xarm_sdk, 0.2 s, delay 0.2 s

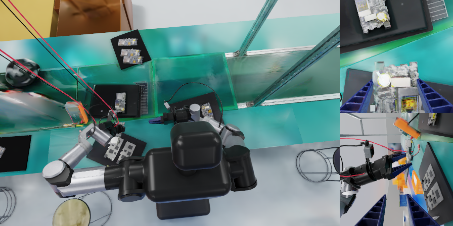R 308 160 172, 0 100 0, 0 0 -100, 35. L 311 375 127, 40 -11 -91, -27 -96 -1, 71. Camera 0 55 1288, 30 -2 -95, -9 -100 -1
right.set_servo_cartesian([307.9, 160.0, 172.0, -89.9, -0.1, 0.0])
right.set_gripper_position(286)
left.set_servo_cartesian([311.4, 374.7, 127.2, -179.6, -24.7, -15.6])
left.set_gripper_position(582)

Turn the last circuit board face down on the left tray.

right.set_servo_cartesian([308.4, 159.7, 172.0, -89.9, -0.2, -0.1])
right.set_gripper_position(293)
left.set_servo_cartesian([328.8, 324.6, 148.9, -179.8, -27.6, -9.1])
left.set_gripper_position(246)
